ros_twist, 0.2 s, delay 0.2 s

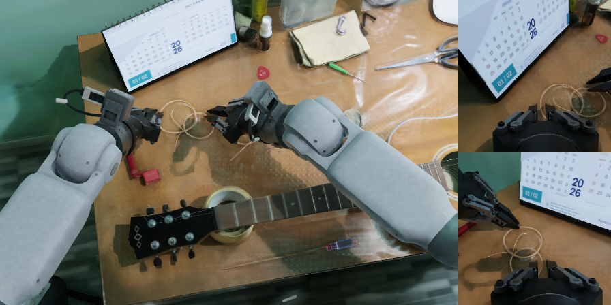R 579 16 14, 48 53 -70, 74 -67 0, 14. L 599 115 15, 51 -36 -78, -57 -82 1, 13. Camera 138 47 1092, 31 -5 -95, -16 -99 0

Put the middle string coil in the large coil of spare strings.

right_twist: {linear: {x: -0.001, y: 0.001, z: 0.002}, angular: {x: -0.01, y: 0.00, z: 0.01}}
right_gripper: {position: 0.013}
left_twist: {linear: {x: -0.001, y: -0.002, z: 0.001}, angular: {x: 0.00, y: 0.00, z: 0.00}}
left_gripper: {position: 0.013}
